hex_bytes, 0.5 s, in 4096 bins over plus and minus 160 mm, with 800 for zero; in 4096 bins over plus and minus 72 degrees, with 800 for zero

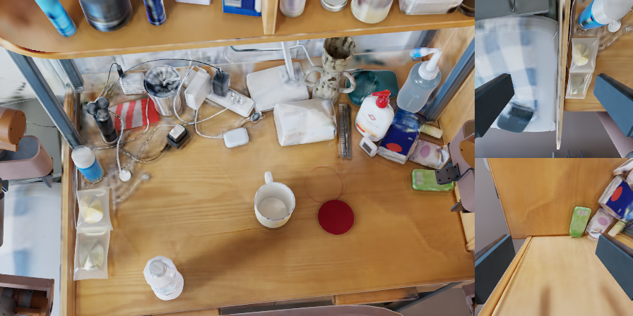R 424 1099 366, 2 100 0, -8 0 100, 78. L -413 1095 374, 0 100 -2, 100 1 10, 78. Camera 1306, 0 93 36, 100 0 0

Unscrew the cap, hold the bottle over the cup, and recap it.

EFF85E77A7E1AFF7DC00B7F9815803800800800000
